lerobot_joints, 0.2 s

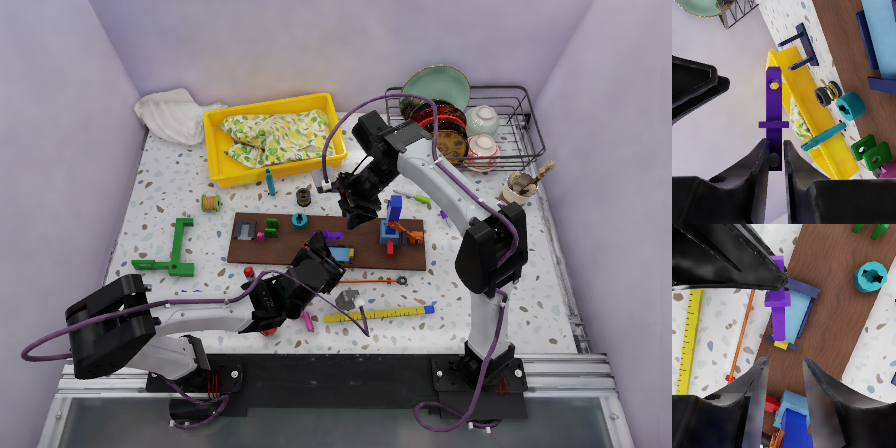R joints 32 114 108 -75 -41 -72, 296 -20 170, -25 62 -75, 95 30 -6, 28. L joints -65 79 32 18 -34 89, 259 39 147, 81 -42 -41, -22 42 -88, 12. Camera -159 8 966, 49 -1 -87, 0 -100 1
{"right_j1.pos": 31.5, "right_j2.pos": 114.2, "right_j3.pos": 107.8, "right_j4.pos": -74.9, "right_j5.pos": -40.7, "right_j6.pos": -71.7, "right_grip.pos": 32, "left_j1.pos": -65.2, "left_j2.pos": 78.6, "left_j3.pos": 31.6, "left_j4.pos": 18.0, "left_j5.pos": -34.1, "left_j6.pos": 89.0, "left_grip.pos": 14}

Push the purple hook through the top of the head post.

{"right_j1.pos": 31.5, "right_j2.pos": 114.6, "right_j3.pos": 108.0, "right_j4.pos": -76.4, "right_j5.pos": -41.2, "right_j6.pos": -73.6, "right_grip.pos": 33, "left_j1.pos": -65.2, "left_j2.pos": 78.6, "left_j3.pos": 31.6, "left_j4.pos": 18.0, "left_j5.pos": -34.1, "left_j6.pos": 89.0, "left_grip.pos": 0}
